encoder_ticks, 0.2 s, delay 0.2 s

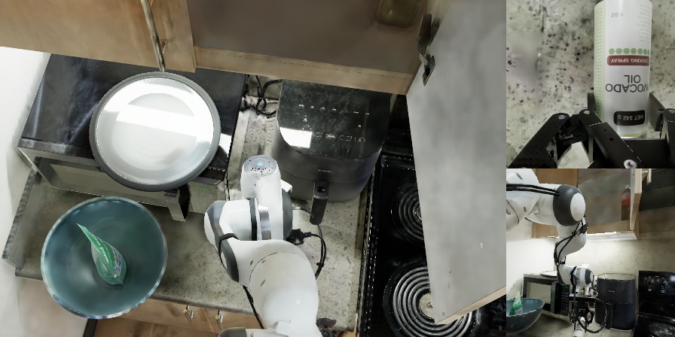R joints -19 35 21 -106 -19 124 -4, 574 -9 35, -24 -5 -97, -29 96 2, 53. Camera 162 -20 1532, 38 3 -92, 9 -100 0
1827,2448,2291,842,1836,3456,1999,53

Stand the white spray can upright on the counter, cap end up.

1684,2303,2395,664,1979,3602,1763,13
